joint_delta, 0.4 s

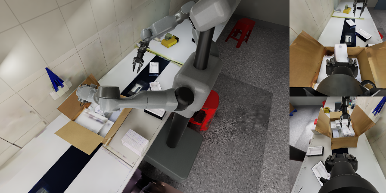R joints 61 50 -113 91 74 -10 -47, 498 -75 266, 0 56 -83, 100 0 0, 41. L joints 133 49 -63 -67 -71 -6 52, 570 239 188, 10 -57 -81, -99 -17 0, 72. Camera -89 692 1163, 33 -51 -79, -84 -54 0

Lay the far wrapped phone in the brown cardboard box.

R500500500500500500500499 L526508501550493470530486
